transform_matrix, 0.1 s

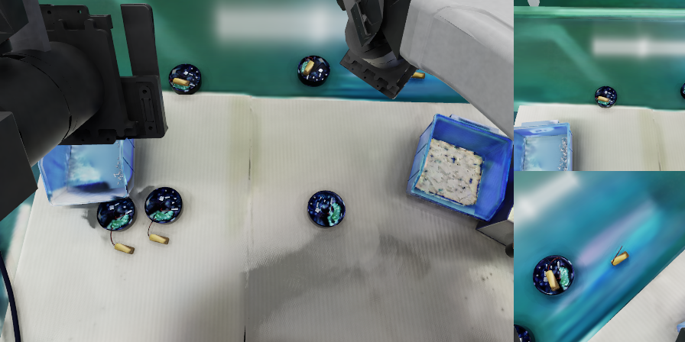R 473 -113 79, 46 -45 -77, -67 -74 4, 39. L 340 207 227, 75 2 -67, 3 -100 0, 74. Camera 156 68 537, 35 0 -94, 0 -100 0
right matrix: 0.582 -0.673 0.457 0.473 -0.498 -0.739 -0.454 -0.113 0.643 0.037 -0.765 0.079; gripper: 0.039
left matrix: 0.665 0.026 0.746 0.340 0.018 -1.000 0.018 0.207 0.746 0.002 -0.666 0.227; gripper: 0.074

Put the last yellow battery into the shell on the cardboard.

right matrix: 0.337 -0.863 0.375 0.514 -0.610 -0.504 -0.611 -0.153 0.717 -0.023 -0.697 0.083
left matrix: 0.666 0.026 0.746 0.340 0.018 -1.000 0.018 0.207 0.746 0.002 -0.666 0.227
